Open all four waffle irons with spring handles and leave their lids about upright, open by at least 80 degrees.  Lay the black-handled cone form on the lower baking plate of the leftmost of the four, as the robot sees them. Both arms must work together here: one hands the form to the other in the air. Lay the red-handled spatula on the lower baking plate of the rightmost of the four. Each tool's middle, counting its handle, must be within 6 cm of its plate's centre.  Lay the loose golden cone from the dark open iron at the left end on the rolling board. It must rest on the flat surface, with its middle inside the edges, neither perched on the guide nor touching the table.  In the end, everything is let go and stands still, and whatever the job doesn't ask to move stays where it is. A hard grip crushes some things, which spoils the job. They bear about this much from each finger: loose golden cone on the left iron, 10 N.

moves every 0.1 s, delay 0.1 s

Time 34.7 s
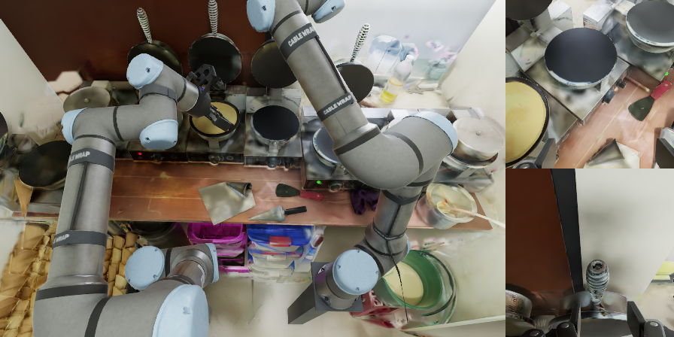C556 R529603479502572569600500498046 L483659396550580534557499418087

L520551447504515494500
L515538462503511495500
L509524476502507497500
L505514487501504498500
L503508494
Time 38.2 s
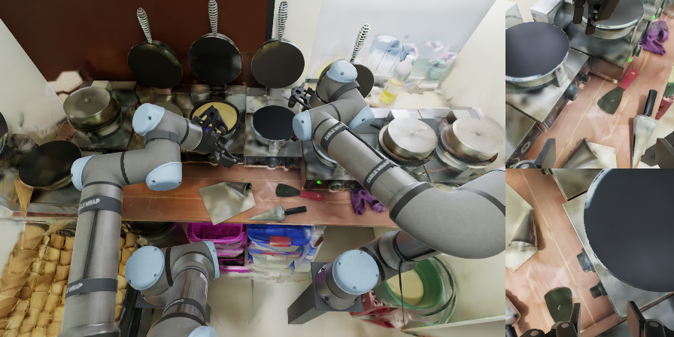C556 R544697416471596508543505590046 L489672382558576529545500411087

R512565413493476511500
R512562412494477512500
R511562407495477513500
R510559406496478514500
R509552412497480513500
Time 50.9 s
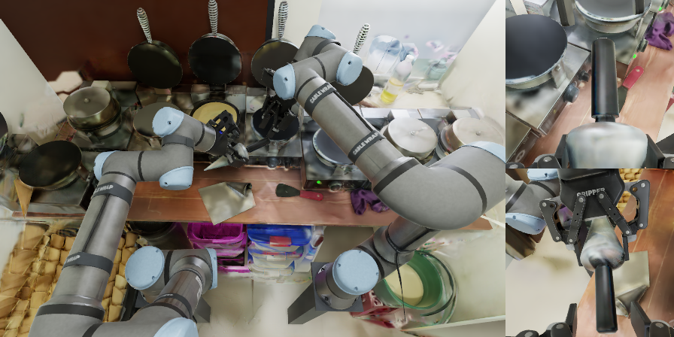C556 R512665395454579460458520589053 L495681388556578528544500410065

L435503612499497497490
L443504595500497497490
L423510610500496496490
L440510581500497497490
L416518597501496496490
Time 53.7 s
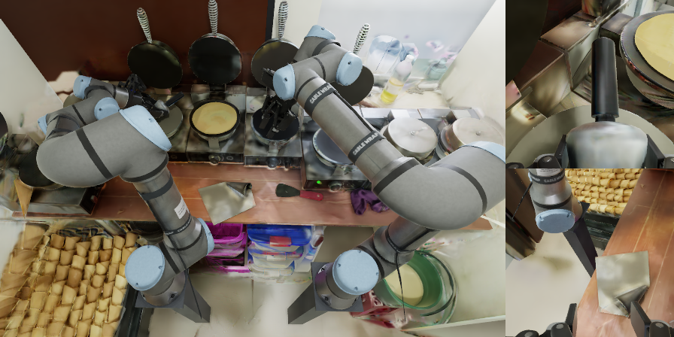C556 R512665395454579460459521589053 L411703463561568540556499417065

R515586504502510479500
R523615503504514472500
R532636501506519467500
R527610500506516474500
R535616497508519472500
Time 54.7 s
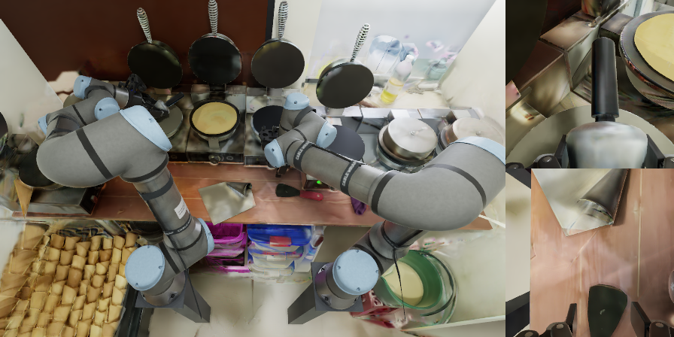C556 R530728396492599485503515599053 L411703463561568540556499417065

R545566489514518484500
R537551490512515487500
R526534493509510491500
R516520495505506495500
R509510497503503497500
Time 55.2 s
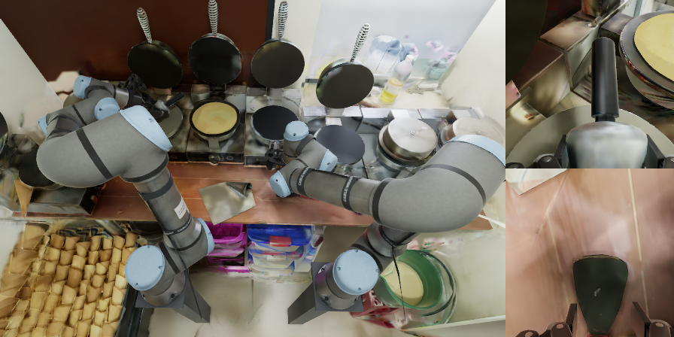C556 R541744394504600498520501598053 L411703463561568540556499417065

R505505498
R502503499
R501502499
hold
hold
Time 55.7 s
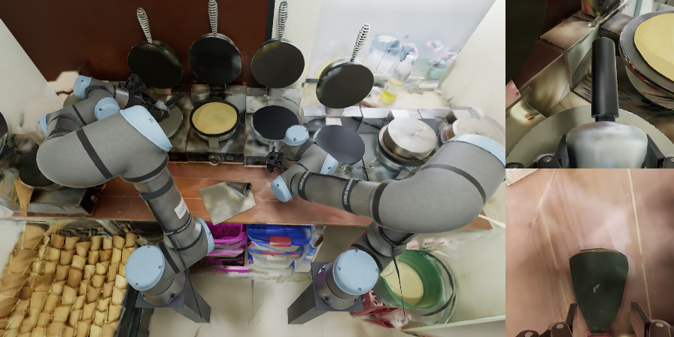C556 R542745393505600499521500598053 L411703463561568540556499417065

hold
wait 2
R500503500500500500460
R500506500500500500460
R500509500500500500460
R500511500
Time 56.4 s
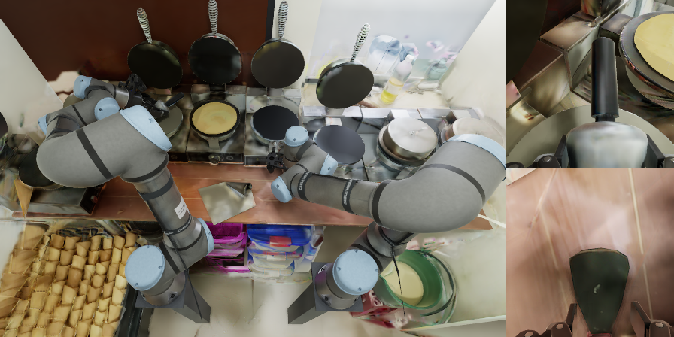C556 R542746393505600499521500598040 L411703463561568540556499417065

R501511500500500500472
R501510500500500500486
R501510500
R501509500
R500508500
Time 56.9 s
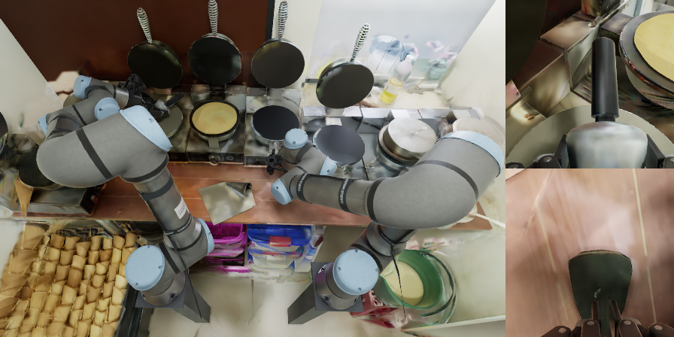C556 R542749393505600499521499598012 L411703463561568540556499417065

R501507500
R501506500
R501505500
R501505500
R501505500
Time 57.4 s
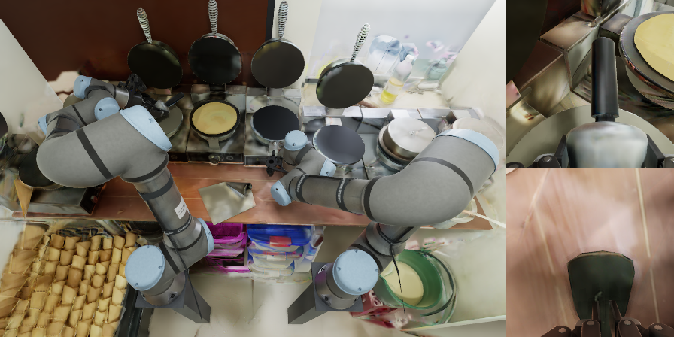C556 R542751393505600499521499598012 L411703463561568540556499417065

R500505500
R500505500
R500504500
R501504500
R501503500
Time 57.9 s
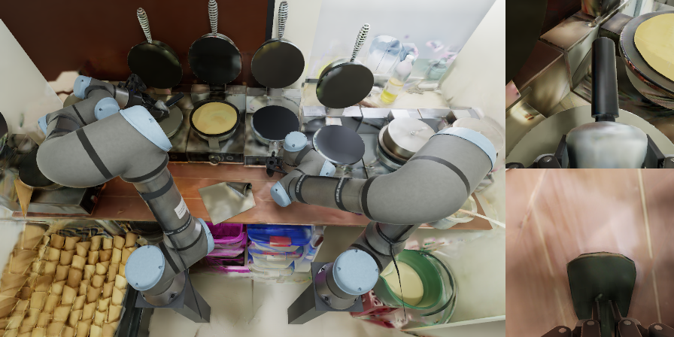C556 R542752393505600499521499598012 L411703463561568540556499417065

R501504500
R501504500
R501504500
R501503500
R500503500
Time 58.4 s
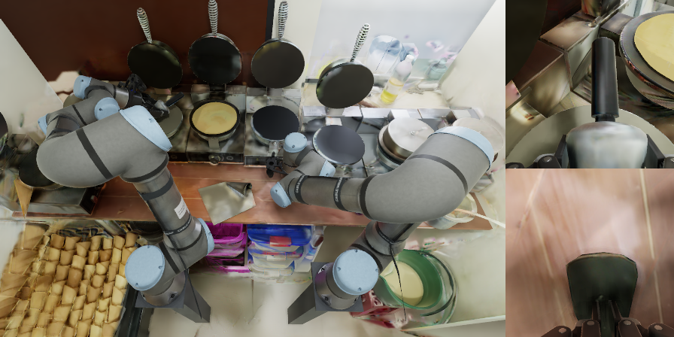C556 R543754393505600499521499598012 L411703463561568540556499417065

R500502500
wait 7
R501501500
hold
hold
hold
hold
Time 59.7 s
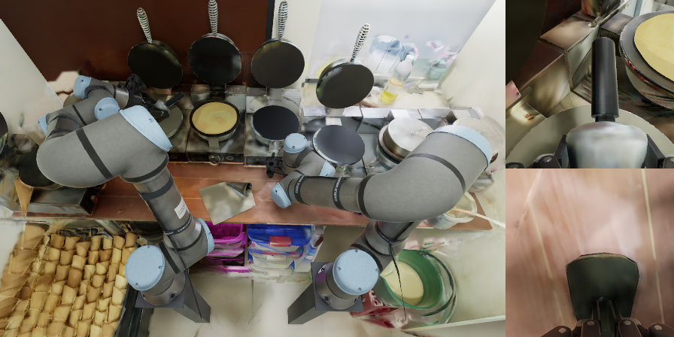C556 R543754393505600499521500598012 L411703463561568540556499417065

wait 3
R500506500
R500506500
R500507500
R500505499
R501505499
R501504499
R495503497
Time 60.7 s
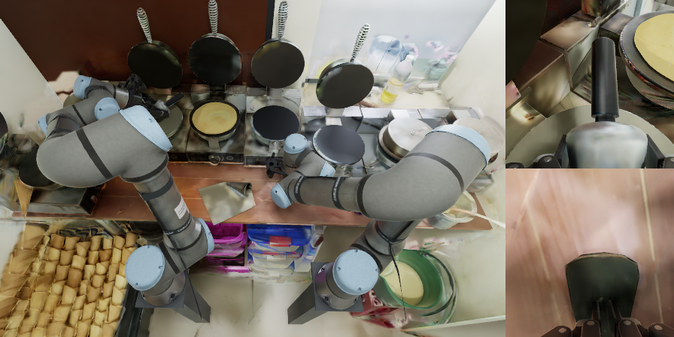C556 R542755393505600500521499598012 L411703463561568540556499417065

R490502494
R489501494
R484500493
R482499492
R485498493
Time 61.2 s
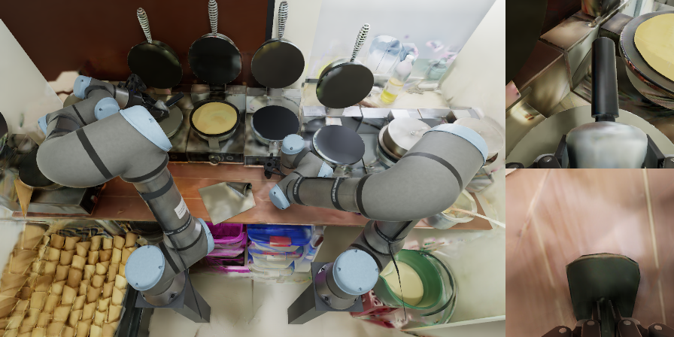C556 R540755393505600500521499598012 L411703463561568540556499417065

R481498493
R477498492
R478498493
R480499494
R483500495
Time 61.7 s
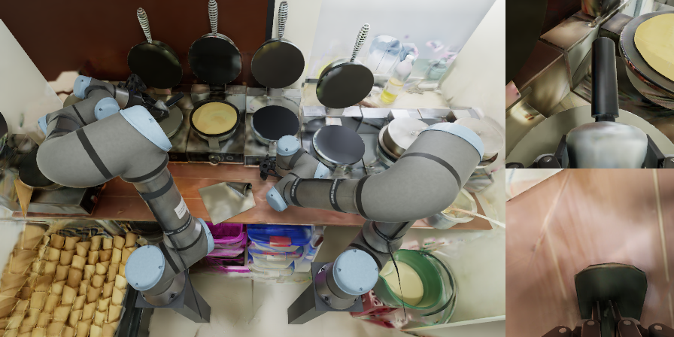C556 R535755390506600499521499598012 L411703463561568540556499417065

R484501496
R486502496
R487502497
R488502497
R489502498
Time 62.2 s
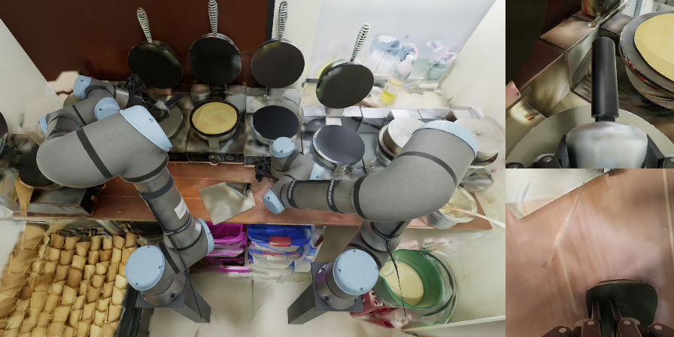C556 R532755389506600499521500598012 L411703463561568540556499417065

R490502498
R491502497
R492501497
R492501497
R490501497
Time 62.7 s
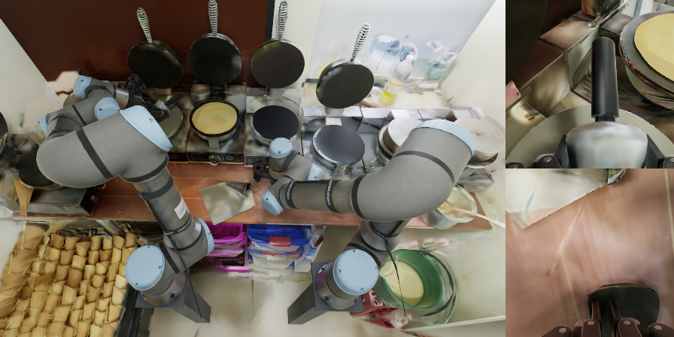C556 R530755389505600500521499598012 L411703463561568540556499417065

R491501497
R492500497
R494500497
R494500497
R493500497
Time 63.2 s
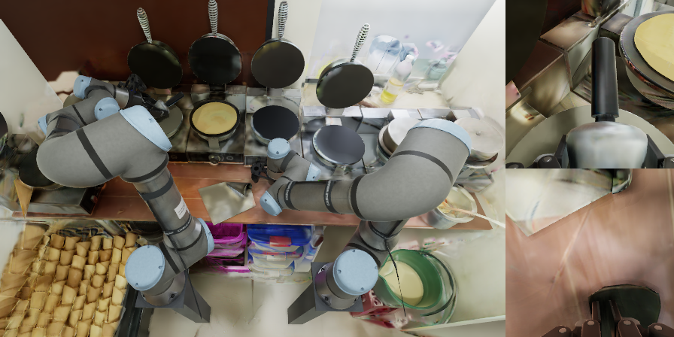C556 R528755388505600500521499598012 L411703463561568540556499417065

R493500497
R494499498
R494500498
R494499498
R494500499
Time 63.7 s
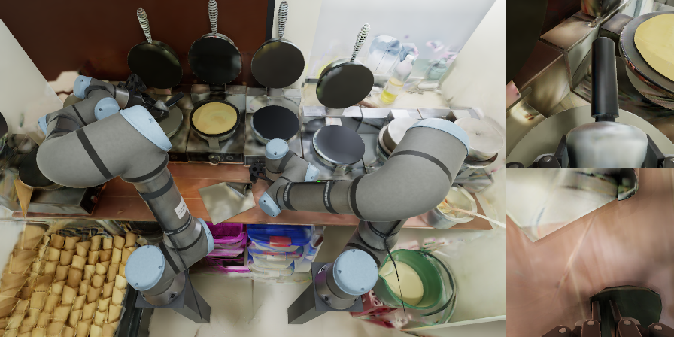C556 R526755387506600499521499598012 L411703463561568540556499417065

R494499499
R496499499
R497499499
R498500500
R498501500
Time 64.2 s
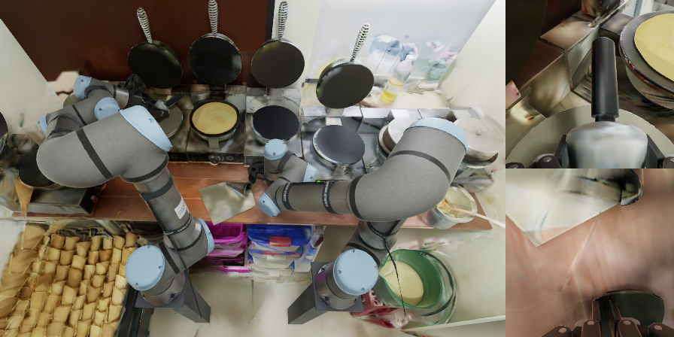C556 R525755387506600499521500598012 L411703463561568540556499417065

R500500500
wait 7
R507483500500500499512
R514466500499500498512
R519466500499500496526
R522470501499500495526
R523480501498500493517
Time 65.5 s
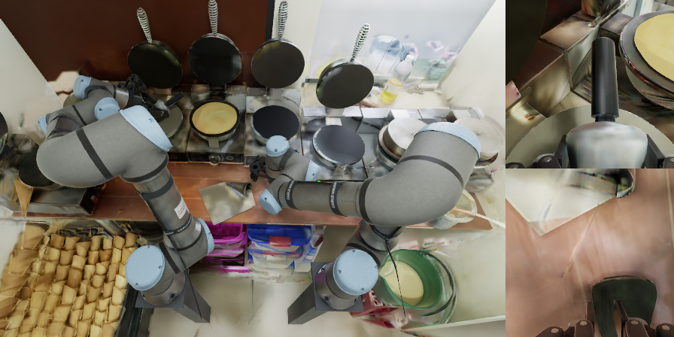C556 R529749387508600499521500598024 L411703463561568540556499417065

R524487501498500493514
R523491501498500493500
R522493501498500493500
R521494501499500494500
R515496501499500495500
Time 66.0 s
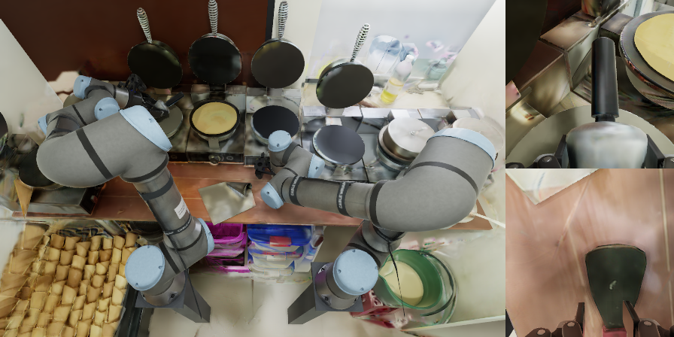C556 R536746387515599497521500598039 L411703463561568540556499417065

R514497501499500496514
R513497501499500496514
R513497501499500496514
R512497501499500496514
R512497501499500496500
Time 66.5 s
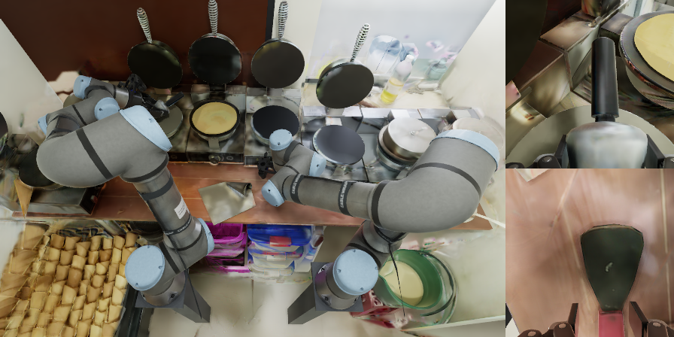C556 R541745387519598496521500598052 L411703463561568540556499417065

R511497501500500497500
R510498501
R509498501500500498500
R508498501500500498500
R508499501499500497500
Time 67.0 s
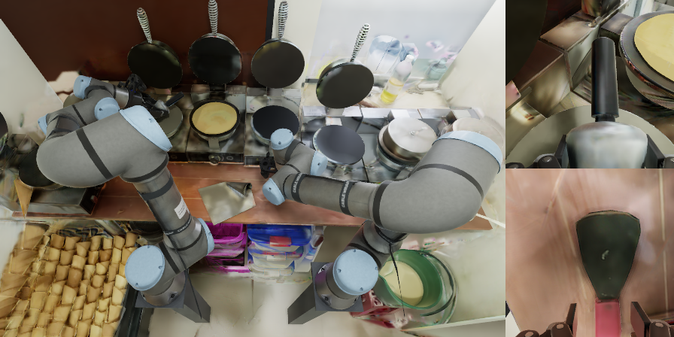C556 R544744387522597495521500598052 L411703463561568540556499417065

R507499501
R506499501
R505499501
R504499501
R504499501500500498500
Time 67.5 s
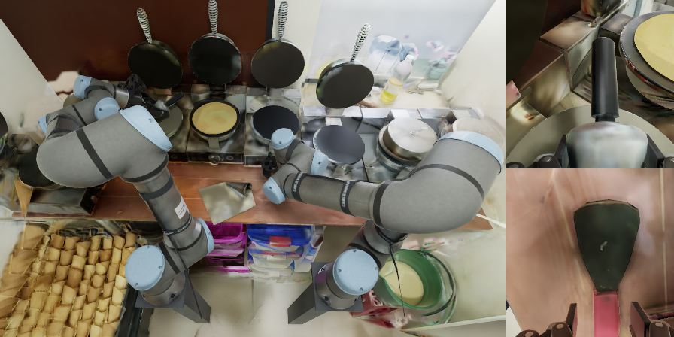C556 R546744387524597495521500598052 L411703463561568540556499417065

R504499501
R504499501
R503499501
R503499501500500499500
R503499501
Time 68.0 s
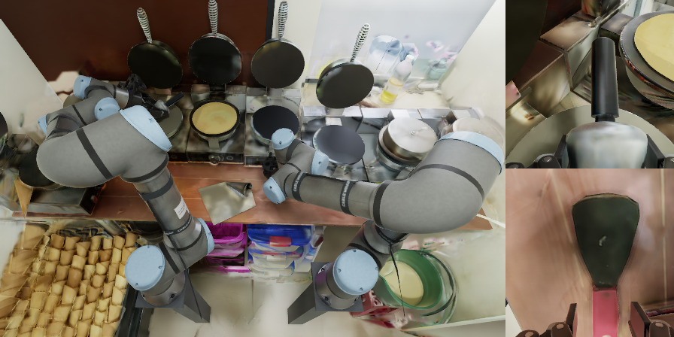C556 R547744388525597495521500598052 L411703463561568540556499417065

R504499501499500499500
R504499501
R504498501500500498500
R502499501
hold
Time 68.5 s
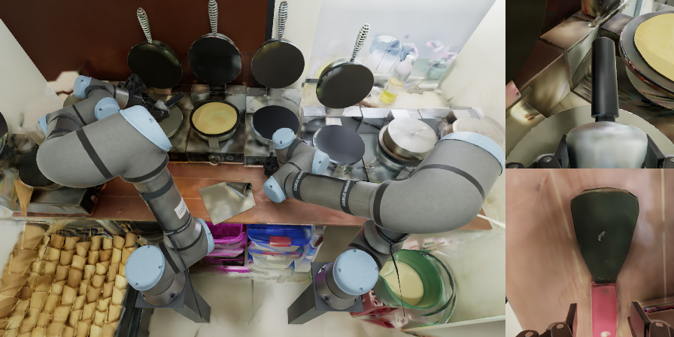C556 R549744388527596494521500598052 L411703463561568540556499417065

hold
hold
hold
hold
hold
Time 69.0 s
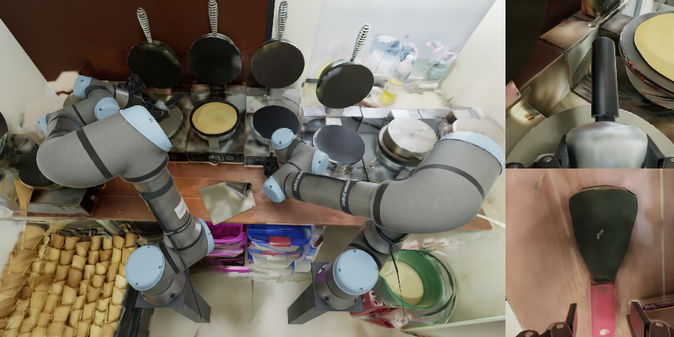C556 R548744388528596494521500598052 L411703463561568540556499417065

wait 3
R502506500 L500501500
R504511500499499501500 L500503500
R505514499 L500504500
R507519499499498500500 L500507500
R508521499 L500508500
R507520499500498500500 L500508500
R507520499 L500509500
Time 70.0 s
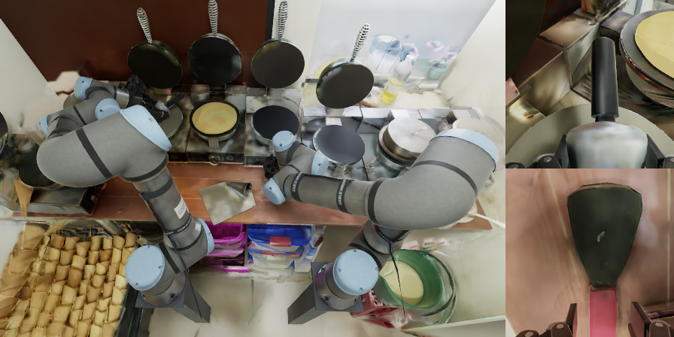C556 R549748388527596494520500598052 L411704463561568540556499417065

R507519499 L500510500
R506516499 L500509500
R506513499 L500508500
R504510499500500500470 L500506500500500500522
R504507500500500500470 L500505500500500500522
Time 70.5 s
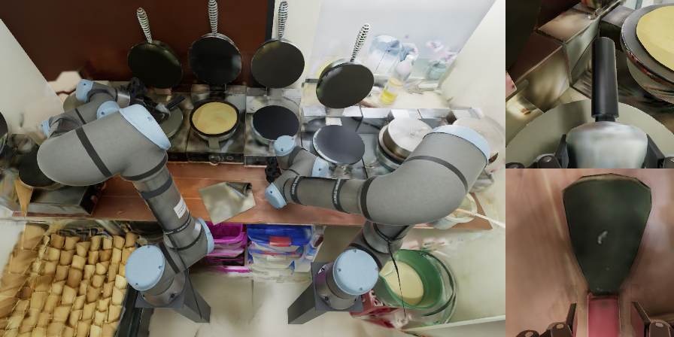C556 R551753388527596495519500598052 L411707463561568540556499417065

R503505500500500500470 L500503500500500500522
R502503500 L500502500500500500522
R502501499500500500483 L500501500500500500514
R502500499500500500492
R502500499500500500492
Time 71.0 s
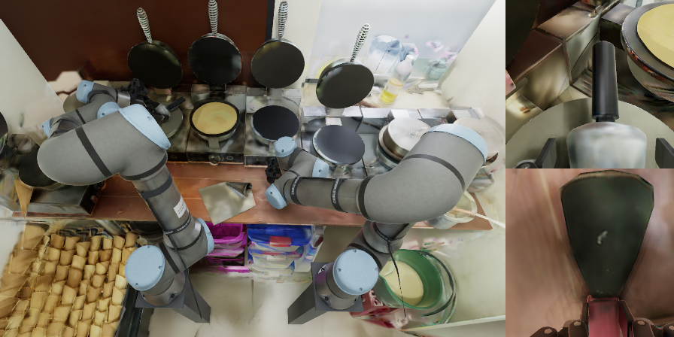C556 R551754388527596495519500598030 L411707463561568540556499417087

R502499499500500500492
R502497499 L500494500
R501494499 L500488500
R501492499 L500482500
R501491500 L499477500
R500490500 L499474500
R497468501 L499461485
R494446501 L498448470
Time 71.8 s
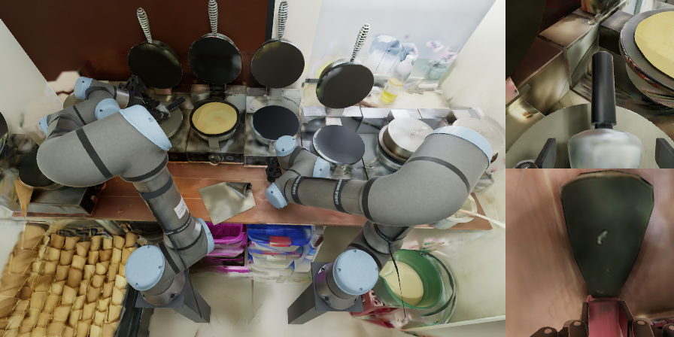C556 R552752388527596495519500598030 L411703463561568540556499417087

R491426501 L497436457501493500466
R489413501 L496429448501486500466
R492430500 L498444457500486500466
R491426500 L498443455500482500490
R491423499 L498441453500479500479
